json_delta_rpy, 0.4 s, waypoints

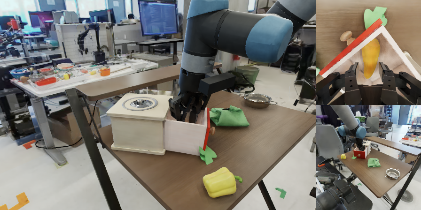R 663 173 64, 18 -2 -98, 10 99 0, 39. Camera 354 556 322, 69 -61 -39, -68 -73 -4

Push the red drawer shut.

{"arm": {"position": {"x": -7.2, "y": -4.1, "z": 58.6}, "rotation": {"roll": 0.1, "pitch": -0.3, "yaw": 0.8}, "grip": 0.45}}
